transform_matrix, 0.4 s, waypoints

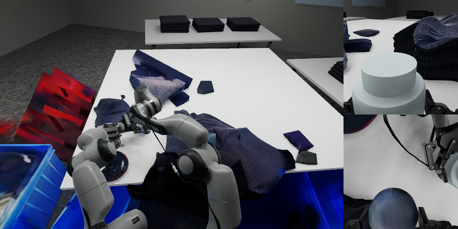R 629 228 208, 0 0 -100, 98 17 0, 66. L 774 289 81, 50 -83 -24, -86 -52 0, 83. Camera -61 8 1096, 69 5 -72, 9 -100 2
right matrix: -0.174 0.985 -0.005 0.629 0.985 0.174 0.002 0.228 0.003 -0.004 -1.000 0.208; gripper: 0.066
left matrix: 0.127 -0.857 0.499 0.774 -0.206 -0.515 -0.832 0.289 0.970 0.003 -0.242 0.081; gripper: 0.083

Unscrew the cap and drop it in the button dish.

right gripper: 0.027
left matrix: 0.131 -0.861 0.492 0.776 -0.230 -0.509 -0.830 0.287 0.964 -0.005 -0.264 0.059; gripper: 0.044
